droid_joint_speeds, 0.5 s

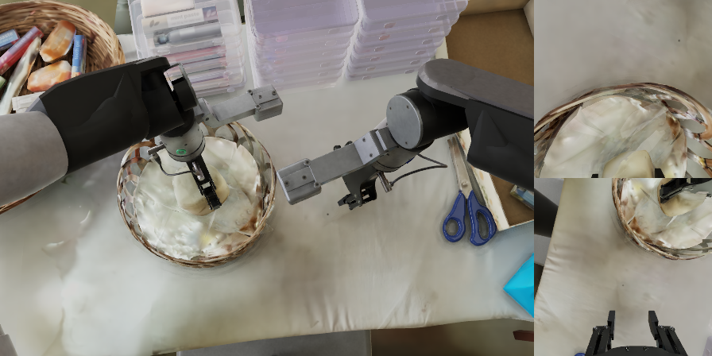R joints 98 46 -111 -108 32 31 59, 343 -92 204, -9 24 -97, 94 34 -1, 40. L joints -93 27 128 -85 -81 53 -28, 371 118 87, -22 -10 -97, -88 -42 24, 68. Camera 165 17 1042, 22 0 -98, -1 -100 0

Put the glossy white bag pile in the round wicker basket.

[0.01, 0.00, -0.01, 0.00, 0.00, 0.00, 0.00, 0.43, 0.04, -0.01, 0.00, 0.03, 0.00, -0.02, 0.01, 0.61]
